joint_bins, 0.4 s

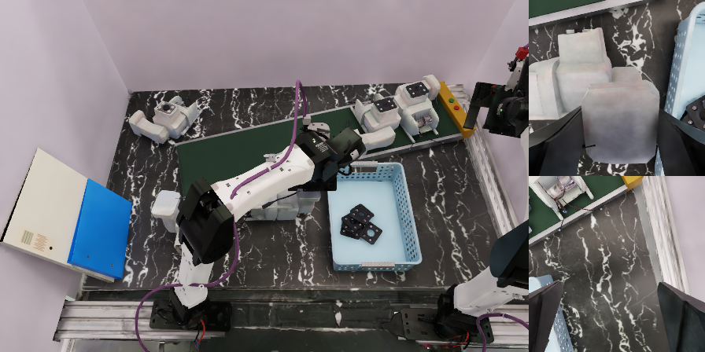R joints -13 91 96 -51 -1 1, 399 -395 262, 68 -16 -72, -23 -97 0, 89. L joints -52 112 102 -66 -30 -51, 301 23 146, 53 14 -84, 10 -99 -10, 60. Camera -182 65 968, 52 7 -85, 5 -100 -5

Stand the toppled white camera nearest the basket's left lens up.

128 128 128 128 128 128 248 121 120 117 126 127 119 157
